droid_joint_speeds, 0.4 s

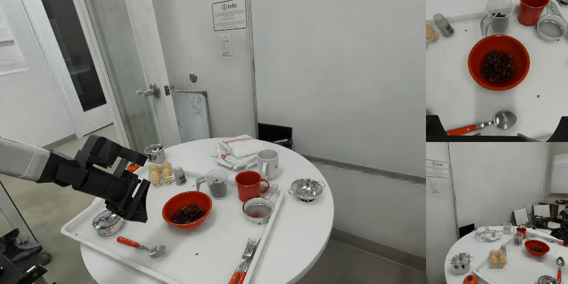R joints -4 89 44 -7 1 2, 348 -28 157, 62 -6 -78, -11 -99 0, 49. Camera 72 -517 592, 72 54 -44, 54 -83 -14

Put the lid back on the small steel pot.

done
